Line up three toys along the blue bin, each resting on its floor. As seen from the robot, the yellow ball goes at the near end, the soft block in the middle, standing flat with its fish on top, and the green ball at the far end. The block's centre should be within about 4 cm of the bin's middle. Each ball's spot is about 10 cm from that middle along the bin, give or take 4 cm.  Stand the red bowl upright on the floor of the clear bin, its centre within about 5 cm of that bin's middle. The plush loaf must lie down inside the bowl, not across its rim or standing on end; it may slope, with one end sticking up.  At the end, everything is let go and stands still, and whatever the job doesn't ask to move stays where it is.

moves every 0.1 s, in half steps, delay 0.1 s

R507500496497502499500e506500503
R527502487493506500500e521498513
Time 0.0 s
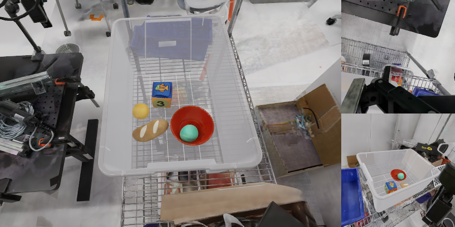C563 R411591376488599511468485594089e310487335

R557504474484514500500e549498525
R594506460474524499500e584498537
R631510450469532499500e620502540
R658518446468538500500e652510533
R679524441472542500500e675520512
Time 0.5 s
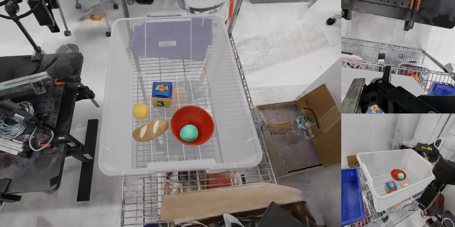C563 R424592368491600499481499598089e320488338

R690526437479546500500e688532487
R698524431487550498500e688546462
R697516422494552494500e675556435
R690502414502554492500e656564406
R676488408509554488500e632566392
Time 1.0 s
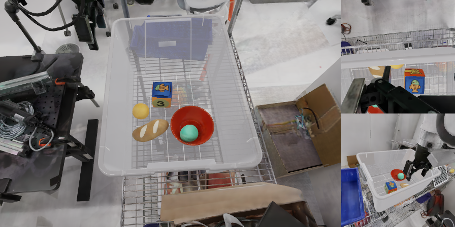C563 R456597353494599491510510599089e345493334

R652478411512550489500e602564393
R617474423513544490500e576556408
R581476449510532494500e552544433
R547482478508520498500e532530459
R523486496503510501500
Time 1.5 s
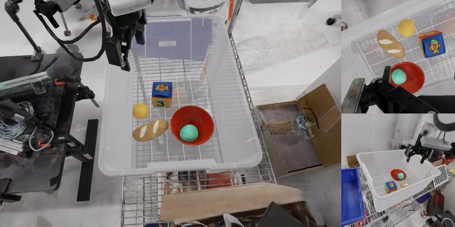C563 R476595339500600498534502594089e359500321

R509488504
R502488503
R502488499
R501490497
R502492496
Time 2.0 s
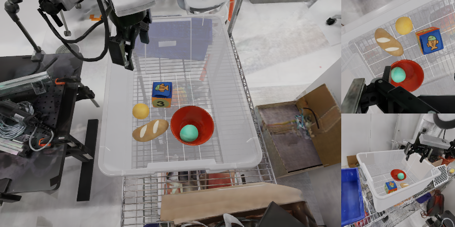C563 R478593339500600499536501593089e361502319

R501496497
R502500499
hold
hold
hold
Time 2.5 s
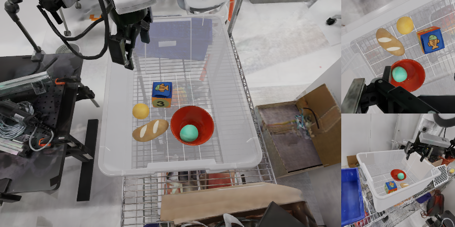C563 R478593339499600499537501593089e361502318

hold
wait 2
R509512492500514500491
R520524486502526499491
R537546476503544498494
R551562468505556497500
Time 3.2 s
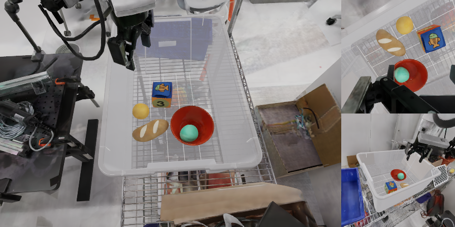C563 R479595337498600499547501588080e363504317

R571582464506574494500
R586596465507586492500
R598610462507596492500
R604616461508602493500
R608620459510602494500
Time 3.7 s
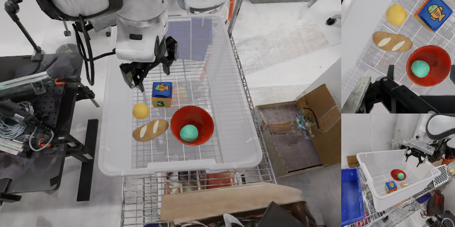C563 R490612328500600503587498550080e373514314

R608622459510602494500
R601616463510592494500
R595612469509582495500
R584600477508568493500
R576590484508558493500
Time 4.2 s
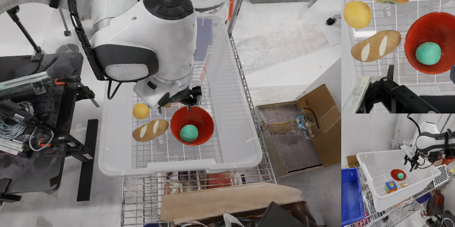C563 R502632319503600506600497498080e384529313

R565578493508544493500
R557568495508536493500
R550554499505526493500
R544544500505520493500
R535526505503512494500
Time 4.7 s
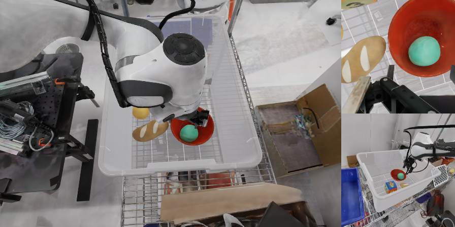C563 R509648316504600507596498472080e391543313

R530510508503508494500
R526500508502504492500
R521496509501502495500
R518496508501502495500
R517496509501502495500
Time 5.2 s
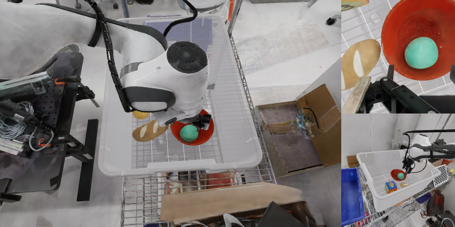C563 R511650316505600508595497469080e392547314

R514498508
R510500506
R505500501
hold
hold
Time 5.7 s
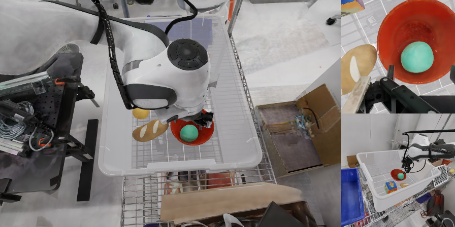C563 R513649317508599508595495468080e393547316

hold
hold
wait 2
R504524500502502499500
R509546499502506499500
R511570498502508499500
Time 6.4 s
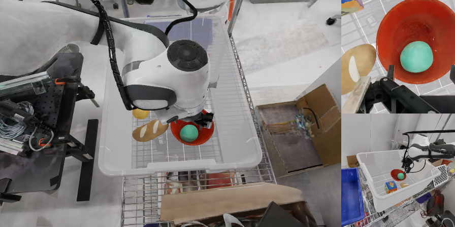C563 R513651317508599509594495468080e393549316

R513586499502508499500
R514584501502508499500
R514574501502506499500
R514556501
R513542499
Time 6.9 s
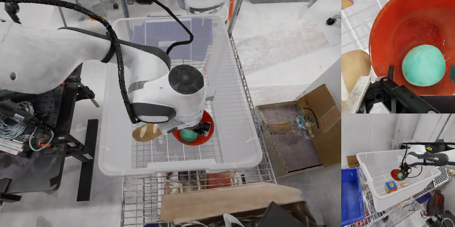C563 R513665317508599510594496465080e395558316

R513522499
R512510500
R509500499497502499460
R506498499497500499460
R504498500497500499460
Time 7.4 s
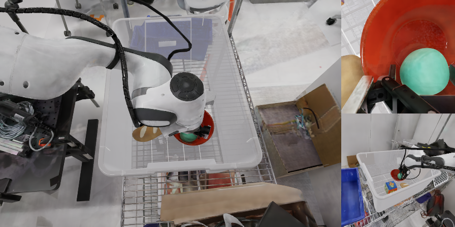C563 R515669317509599510593495465066e396563317

R502498499498502501460
R500500500498502501460
R497502499498502501460
R497502499498502501460
R497500499501502502460
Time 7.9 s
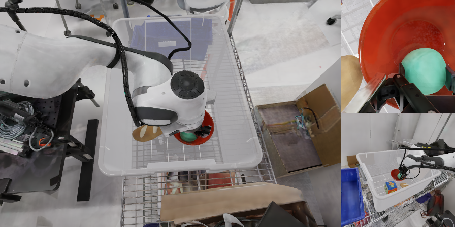C563 R515669317509599509593495465054e396563317

hold
hold
hold
hold
hold
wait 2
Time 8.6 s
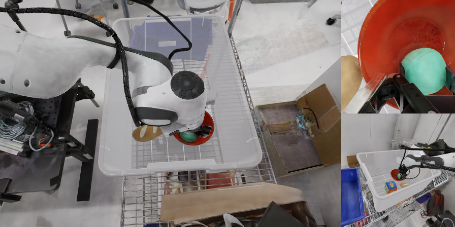C563 R515669317509599509593495464054e396564317

hold
hold
hold
R499478503
R497456502
R495420507
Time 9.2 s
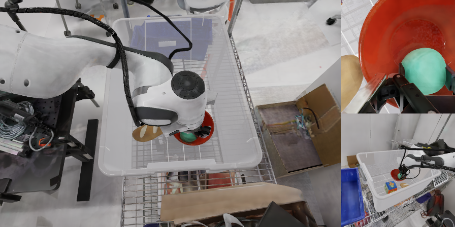C563 R516668317509599509593495464054e396562317

R488390511500498500490
R479362533497496499490
R468348553497494499490
R457346578497492499490
R448352594497490499490
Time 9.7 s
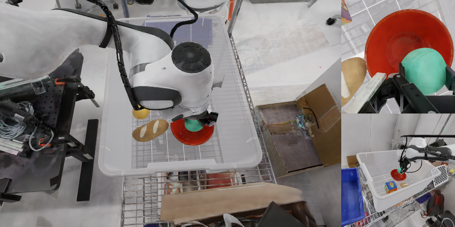C563 R519646323513599510593491465054e394549319

R444364608495490499490
R443374613494488497490
R444384620491488496490
R446390623490488494490
R450396626489488493490
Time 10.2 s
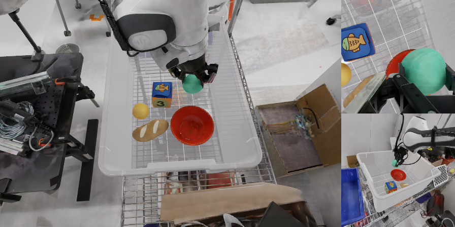C563 R516624344516598511595488471054e389532324

R454400625488488491490
R457408626487488489490
R461412626484488488490
R465422628484488488490
R467428632483488487490
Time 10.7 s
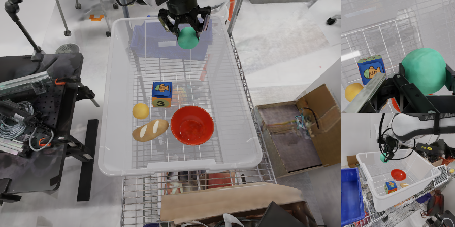C563 R511603376522597510596481480054e383522335

R472442636483488487490
R477452640482488485490
R485476642482488485490
R491498646482486485490
R501534631482488485490
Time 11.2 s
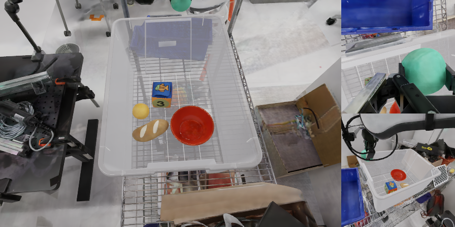C563 R506595403528596506596473489054e381520346

R510566619484488484490
R518590589485490486490
R524602567488490486490
R529596546491492484490
R531586533494492485490
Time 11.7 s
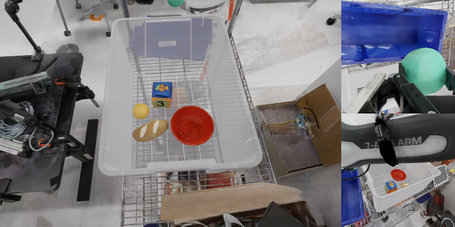C563 R504611424532595499595468498054e384529358

R527568524495494487490
R524554518495494487490
R521530513496494489490
R520510511498496488490
R517498509498496489490
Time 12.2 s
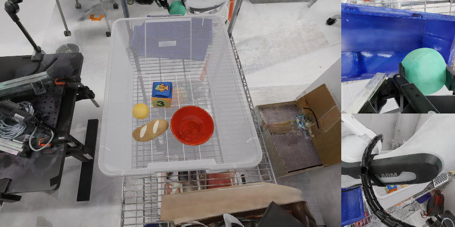C563 R506622426533594497594467500054e387536361

R516492507498496489490
R514492508498496489490
R514494508499496491490
R508496507499496494490
R505500504
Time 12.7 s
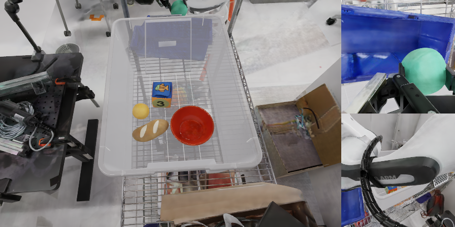C563 R507622427537593498593464502054e387537362

hold
hold
hold
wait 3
R501522497497500499490
R501546497
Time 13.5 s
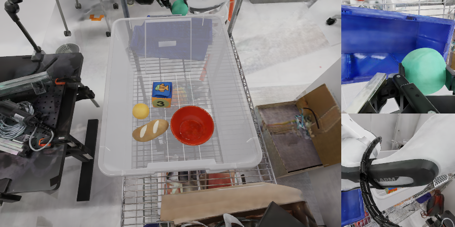C563 R508622427538593497593463503054e387538363

R502578496496502500490
R505602497493502500490
R508612498493502500490
R512612500493502500490
R514604504495502499490
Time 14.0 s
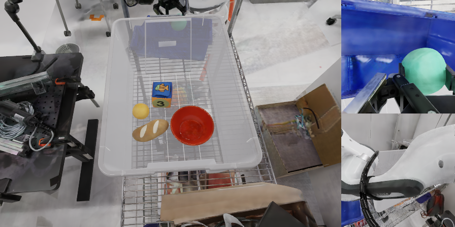C563 R507638426537593493593463504054e389544364

R515596503494502497490
R518586503494502497490
R518580503494504497490
R518570503494504497490
R517562502494504497490
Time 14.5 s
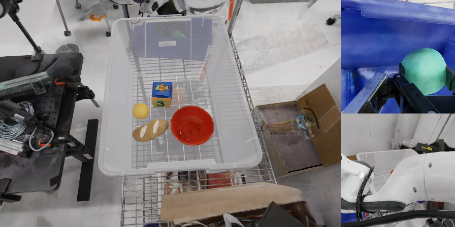C563 R508658426537592489593463505054e390559369

R513548499495504499490
R512538498495506499490
R510520494496506500490
R508508493
R507498492
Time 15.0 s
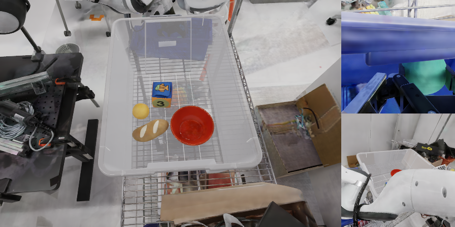C563 R509665427538591487592462505054e390569371

R504496491
R501496490
R499498494
R496502498
R497504499
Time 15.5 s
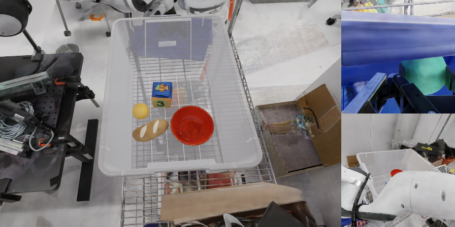C563 R510665425538591485592462503054e389571372

R497504499
R498502501
hold
hold
hold
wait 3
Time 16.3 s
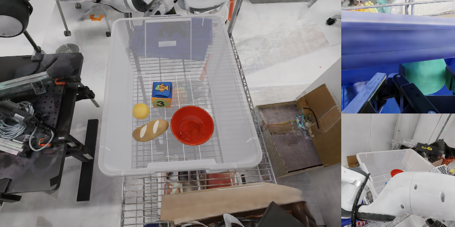C563 R510665425538591485592462503054e389572372

hold
hold
hold
hold
R499500498500500500522
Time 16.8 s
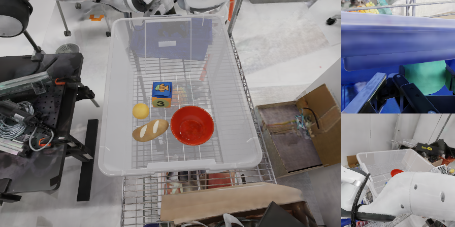C563 R510665426538591485593463504054e389572372

R499500498500500500522
R499500498500500500522
R499500498500500500514
hold
hold
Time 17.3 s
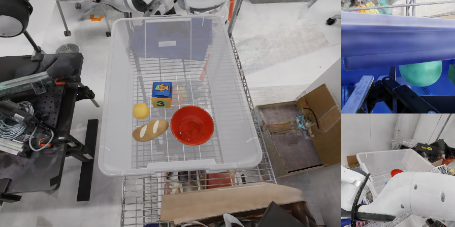C563 R510665426538591485593463504076e389572372

hold
hold
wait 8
R500496500
hold
hold
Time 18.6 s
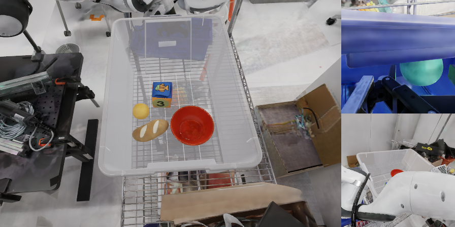C563 R509665425537592485593463504076e389571372

hold
hold
hold
hold
R499480498503500501500
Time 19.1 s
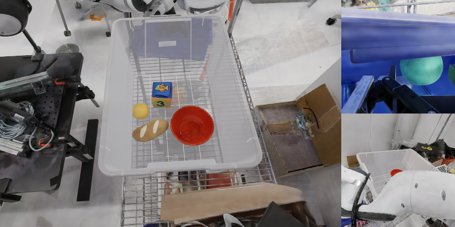C563 R509665425537592485593463504076e389570372

R497460495
R492430491505500504500
R486406487507502508500
R479384487509502511500
R470374485508504514500
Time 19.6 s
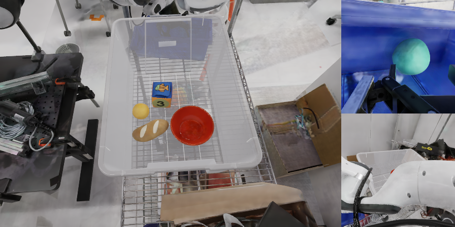C563 R510653425537592489593463502076e390560369

R463368480505504518514
R457366476503504521514
R454368471502504524510
R453372467503502526500
R455378454502502527500
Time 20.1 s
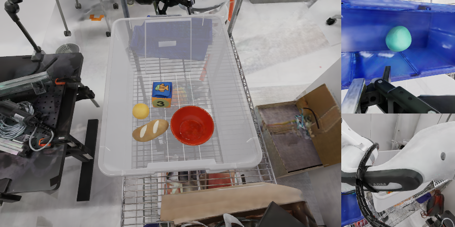C563 R506626422529596493596471497089e388542363

R457384444502502527500
R458400427503502526500
R457414414503500526500
R454444383504500528500
R453466361504498528500
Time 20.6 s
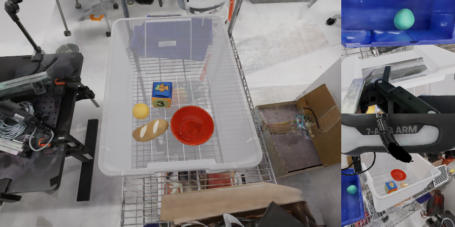C563 R501606409516598494598483494089e385529354

R451504346505498525500
R449530343504496523500
R449560351505496520500
R456576364506494515500
R463592378507494512500
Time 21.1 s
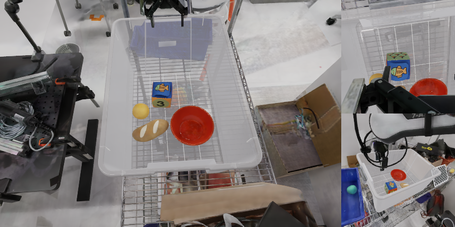C563 R495612379503600495600496494089e383521340

R467600390508494509500
R473604409507496505500
R481602426506496503500
R488598447506496503500
R496596461
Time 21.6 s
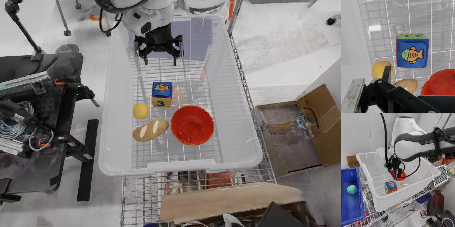C563 R488631360499600497600501496089e382520330

R506590478
R514586488
R518572495
R521562497
R523540496
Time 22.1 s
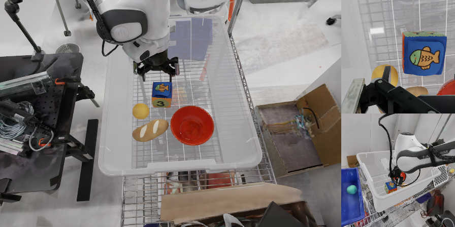C563 R486646357497600500600503496089e385524327

R525524495
R525512495
R527508494
R525508495
R525508495
R524508498
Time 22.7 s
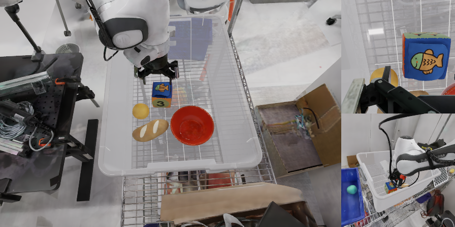C563 R486648357498600500600502496089e386526327

R521508500
R514506501
R507504500
hold
hold
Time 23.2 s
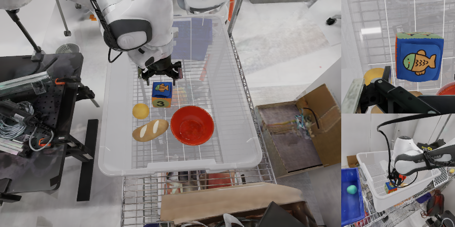C563 R490649357499600499600501497089e387528328

R496496498
R495496499
R495496499
R495498499
R495498499
R495498499
R495498499
R495496499
R495496499
R496496500
R497496499
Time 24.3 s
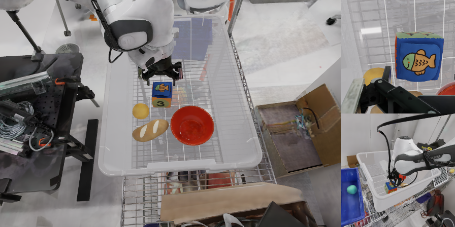C563 R489649357499600499600501497089e387528328

R497496499
R498496501
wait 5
R499518503
R499536503
R500554504
R504568502
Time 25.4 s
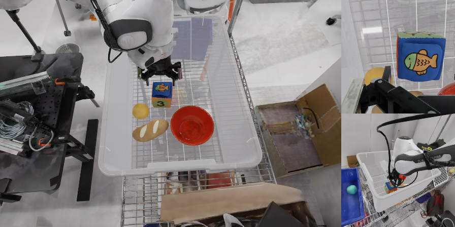C563 R488650357498600499600502498089e387529328

R510576501
R517578502
R523570503500502493500
R525562504500504493500
R528544505500504493500
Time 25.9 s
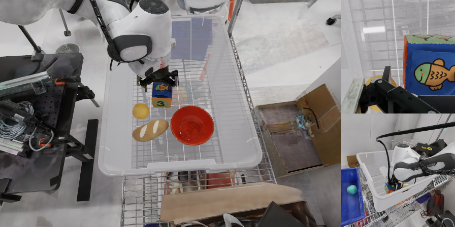C563 R486661357496600499600504499089e390533328

R525534504499504494500
R523532503500504496500
R521532504500504496500
R520532502500504496500
R518532503500504496500
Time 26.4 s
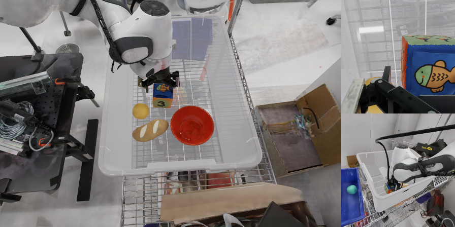C563 R487661357497600499600503499089e390534329

R515530503500504496500
R514530504
R511530503
R509530504
R508530502
R508530502
R508494502
R508458502
R506436503
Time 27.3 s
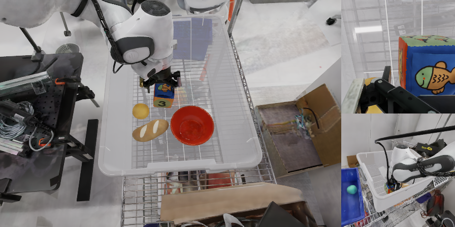C563 R489661357498600498600502499089e390534329

R504414502
R497416502
R492426502504506502500
R487458501505506504500
R484488500505506504500
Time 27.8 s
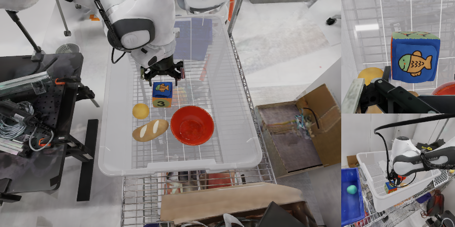C563 R492649357500600497600500499089e388530329

R482508501505504504500
R483520503505504504500
R488522502505504501500
R492522502505504501500
R497516502504504500500
